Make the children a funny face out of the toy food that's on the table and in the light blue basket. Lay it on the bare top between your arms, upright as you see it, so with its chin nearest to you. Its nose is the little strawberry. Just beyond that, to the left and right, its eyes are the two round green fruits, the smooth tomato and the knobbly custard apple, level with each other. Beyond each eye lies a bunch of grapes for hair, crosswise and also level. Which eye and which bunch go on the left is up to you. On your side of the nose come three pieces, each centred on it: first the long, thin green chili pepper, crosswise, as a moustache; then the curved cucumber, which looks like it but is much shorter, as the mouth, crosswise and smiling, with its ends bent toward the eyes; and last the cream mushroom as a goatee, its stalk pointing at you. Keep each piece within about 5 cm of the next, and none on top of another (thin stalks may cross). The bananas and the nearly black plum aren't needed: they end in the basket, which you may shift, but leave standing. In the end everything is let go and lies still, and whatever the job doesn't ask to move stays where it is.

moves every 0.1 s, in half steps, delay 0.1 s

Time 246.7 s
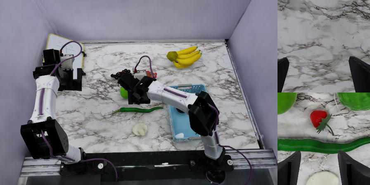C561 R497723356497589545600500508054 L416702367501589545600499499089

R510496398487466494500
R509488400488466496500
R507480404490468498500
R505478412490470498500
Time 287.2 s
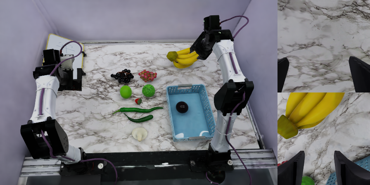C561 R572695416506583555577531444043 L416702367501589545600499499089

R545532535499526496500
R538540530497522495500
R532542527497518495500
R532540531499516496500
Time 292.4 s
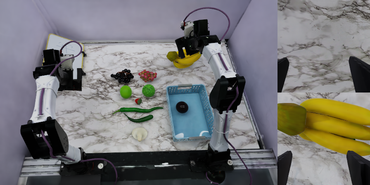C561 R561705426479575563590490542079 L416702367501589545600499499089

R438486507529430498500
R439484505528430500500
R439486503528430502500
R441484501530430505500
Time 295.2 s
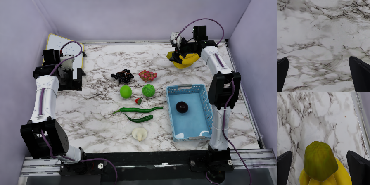C561 R541709429423551538523466591079 L416702367501589545600499499089

hold
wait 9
R503524505499502496510
R504546511499502494510
R506548513499502494507
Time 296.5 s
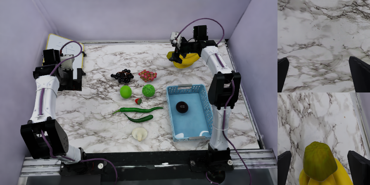C561 R541709429423551538523466591085 L416702367501589545600499499089

R507562519499502494500
R509574522499502494500
R509576524499502494500
R507560521501502494500
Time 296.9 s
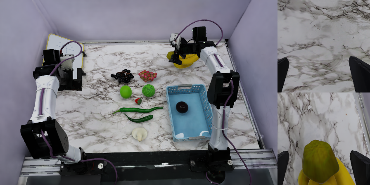C561 R542713430424552538523467592088 L416702367501589545600499499089

R505552519
R505544519
R505544519
R505544517
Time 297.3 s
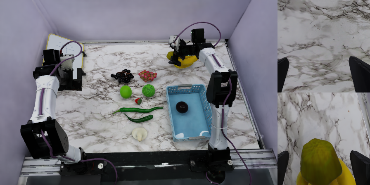C561 R542717432424553538522467592088 L416702367501589545600499499089

R505546517
R505546517
R507544517
R507540517
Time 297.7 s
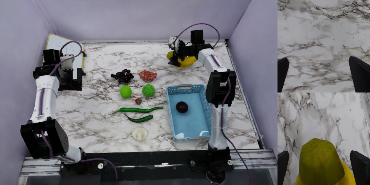C561 R542720432424553538522467592088 L416702367501589545600499499089

R508532515
R506526513
R506522513
R506522513
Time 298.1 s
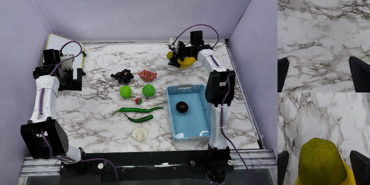C561 R542722433424554537522467592088 L416702367501589545600499499089

R506524511
R506522511
R505518507
R504510503
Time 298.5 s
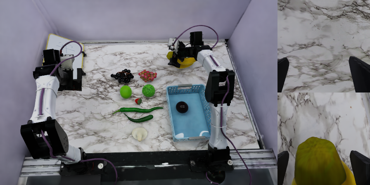C561 R543724434425554538522466591088 L416702367501589545600499499089

hold
hold
hold
hold
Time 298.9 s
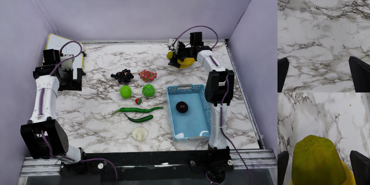C561 R543725435425554539522465591088 L416702367501589545600499499089

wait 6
R499500496498500500460
R499500496498500500460
R499500496498500500460
R499500496498500500460
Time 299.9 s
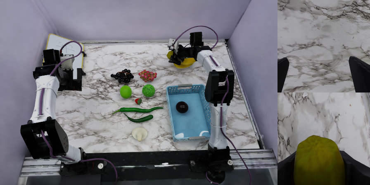C561 R543725435425554539522465591055 L416702367501589545600499499089

R501500496498500500460
R500500498498500500460
R500500498500500500460
R498488498
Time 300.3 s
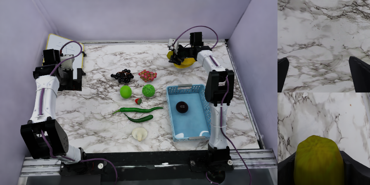C561 R543725435425554539522465591054 L416702367501589545600499499089

R500478498
R500460498
R500444498
R500422500
R499402504
R501410508506502501490
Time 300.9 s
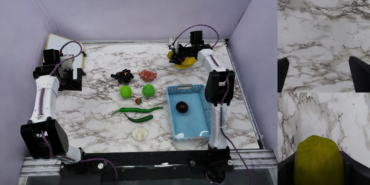C561 R543721433426556537522468592054 L416702367501589545600499499089

R501434508508502501490
R501462504
R500470502
R499468506
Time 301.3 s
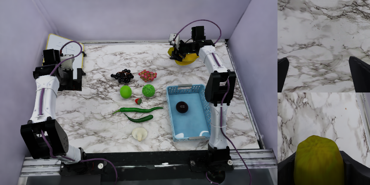C561 R543717434426556537522468592054 L416702367501589545600499499089

R499466508506500503490
R501468508506500501490
R501468508508500501490
R497476508508500501490
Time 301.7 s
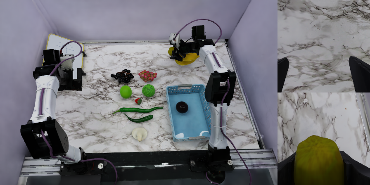C561 R543715434426555538522468592054 L416702367501589545600499499089

R497488504
R500490502
R499490504
R499490504
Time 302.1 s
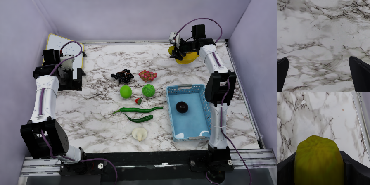C561 R543714434426555538523467592054 L416702367501589545600499499089

R500494502
hold
R500506498
R498510498
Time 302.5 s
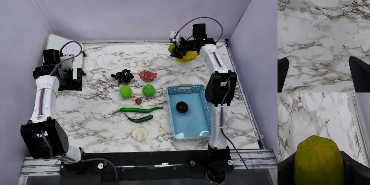C561 R543712435425554540523464591054 L416702367501589545600499499089

R498508498
R500504498
hold
hold
hold
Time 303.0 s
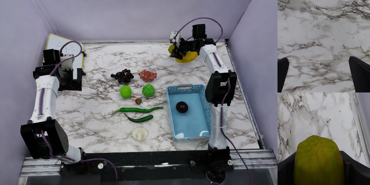C561 R543713435426554539523465591054 L416702367501589545600499499089

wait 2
R500466498
R501432494
R509412479498516500490
R516412464500532500490
R526450437492546501490
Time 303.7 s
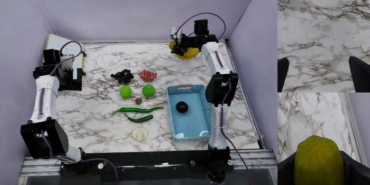C561 R544704434426553542525464590054 L416702367501589545600499499089

R532458436498556500490
R530462448506558499490
R527472456508560499490
R529484458508562499490
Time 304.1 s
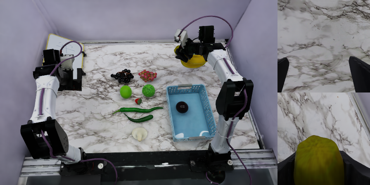C561 R549697417440556557547468582053 L416702367501589545600499499089

R535492459508564499490
R539494455506566499490
R540490453508566499490
R542486454508566499490
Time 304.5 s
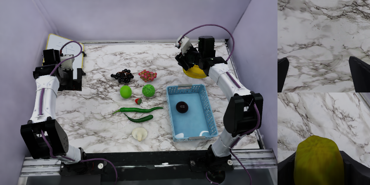C561 R553697407456557569565467569053 L416702367501589545600499499089

R544490450508566499490
R544492448506568499490
R547498446504568499490
R549500443503570496490
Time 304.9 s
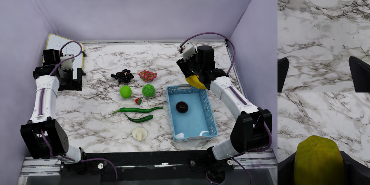C561 R557695396476555580580465548053 L416702367501589545600499499089

R552504439501570496490
R555508434499572496490
R558514426497572495490
R559520422495572495490
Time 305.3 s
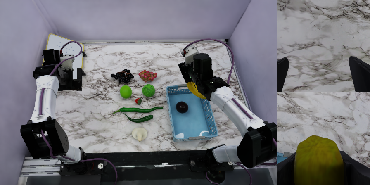C561 R561691384500552586592466521053 L416702367501589545600499499089

R561522418493572493490
R561528416491572493490
R564534413491574491490
R564548413492574489490
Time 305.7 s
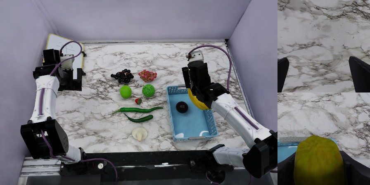C561 R565691375519552583595468498053 L416702367501589545600499499089

R564556413490574486490
R561572418492568485490
R558584426492564485490
R549574445493548481490
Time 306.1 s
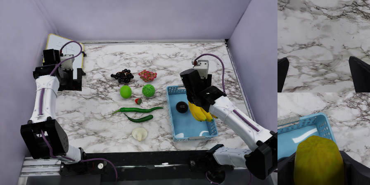C561 R570697363540555573591471472053 L416702367501589545600499499089

R538580461493534481490
R532574477495520479490
R527574482497514479490
R522560491499510482490
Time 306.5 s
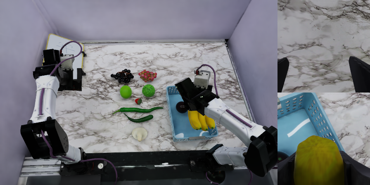C561 R574708357550557565586469460053 L416702367501589545600499499089

R514546502501508482490
R511536506503506482490
R513534506501506482490
R514534502499504482490
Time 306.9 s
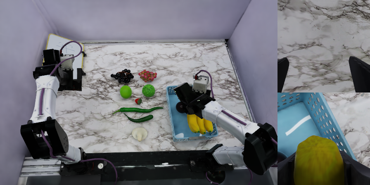C561 R574715356551557564586469459053 L416702367501589545600499499089

R516526502499504482490
R516524500499504482490
R516524500497504479490
R516526498497506479490
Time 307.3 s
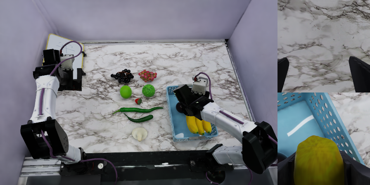C561 R574719357551556565586471459053 L416702367501589545600499499089

R518528499495506479490
R519522497495504479490
R519516497497504479490
R519510497497504479490
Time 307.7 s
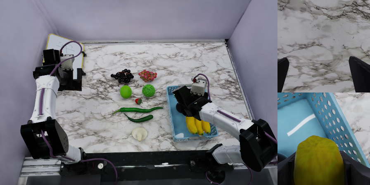C561 R573721357551557565586470459053 L416702367501589545600499499089

R519508497497504479490
R521508495495504479490
R521508495495504479490
R519506495495504479490
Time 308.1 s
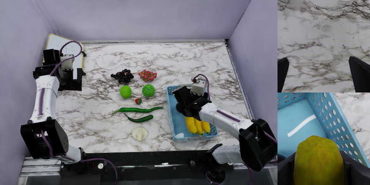C561 R574722357552556565586469458053 L416702367501589545600499499089

R515502494497504483490
R511498496498502488490
R509494495499502494490
R507496497
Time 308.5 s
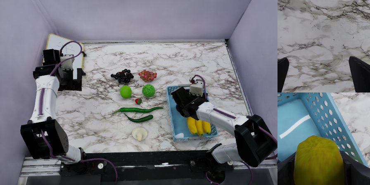C561 R575723357557553564582463457053 L416702367501589545600499499089

R505498497
hold
hold
hold
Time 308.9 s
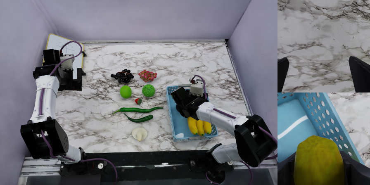C561 R576722356557552563582462457053 L416702367501589545600499499089

hold
hold
hold
R498498502502500502529
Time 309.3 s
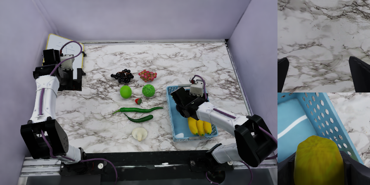C561 R576723356557552563582461458053 L416702367501589545600499499089

R498498502502500502529
R498498502502500502528
R497498504
R497500504
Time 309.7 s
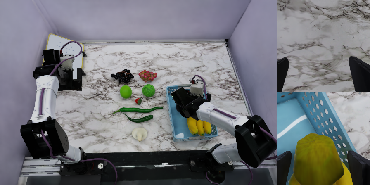C561 R576722356557552563582461458081 L416702367501589545600499499089

R495500503
R495500503
R491488505
R489474508
R480450511
R474432514
R466412513
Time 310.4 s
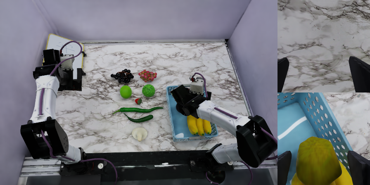C561 R575718358557552563582462457081 L416702367501589545600499499089

R464402511
R469408507495500495500
R477422503491502493500
R491460493489502490500
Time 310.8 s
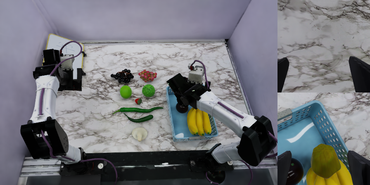C561 R568701362554552566584467457081 L416702367501589545600499499089

R502486488489502490500
R506504487491502491500
R503506490495502493500
R499506496
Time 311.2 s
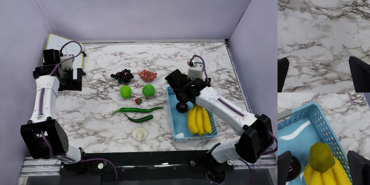C561 R567697361556553564583464458081 L416702367501589545600499499089

R498504500
R498504502
hold
R498496502
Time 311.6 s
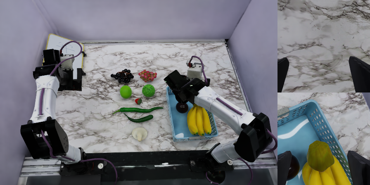C561 R567698361557553563582462458081 L416702367501589545600499499089

R498496502
hold
hold
hold
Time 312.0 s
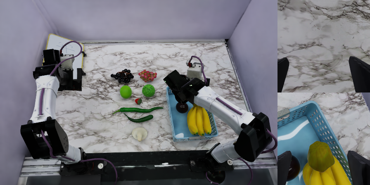C561 R567698361557553563582462457081 L416702367501589545600499499089

hold
hold
hold
hold
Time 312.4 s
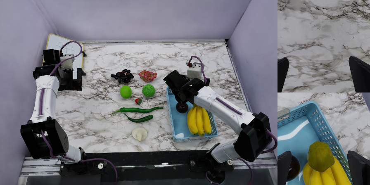C561 R567698361557553563582462457081 L416702367501589545600499499089

hold
hold
hold
hold
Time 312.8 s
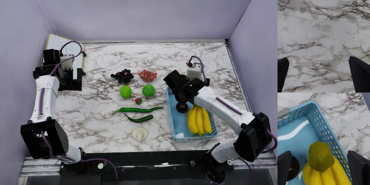C561 R567698361557553563582462457081 L416702367501589545600499499089

hold
hold
hold
hold
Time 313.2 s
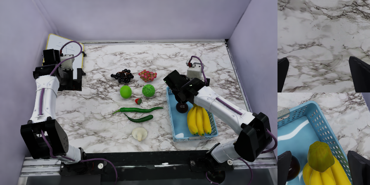C561 R567698361557553563582462457081 L416702367501589545600499499089

done
